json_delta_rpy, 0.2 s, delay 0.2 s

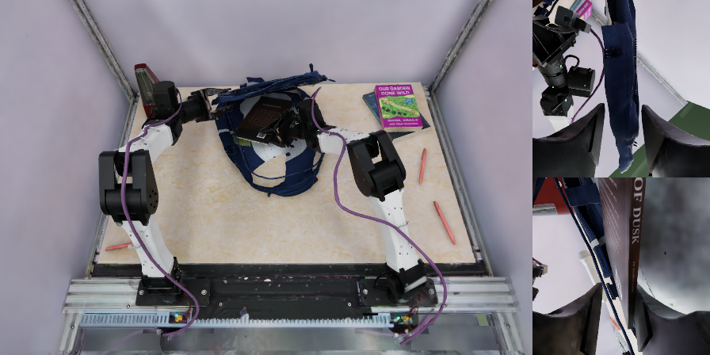R 508 51 59, 48 73 -48, -26 -40 -88, 32. L 510 157 235, 60 -75 -27, 64 26 72, 40. Camera -151 17 956, 48 3 -88, 0 -100 -3

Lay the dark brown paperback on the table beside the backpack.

{"right": {"position": {"x": 5.9, "y": 1.6, "z": 1.1}, "rotation": {"roll": 0.9, "pitch": -0.8, "yaw": -1.3}, "grip": 0.36}, "left": {"grip": 0.17}}
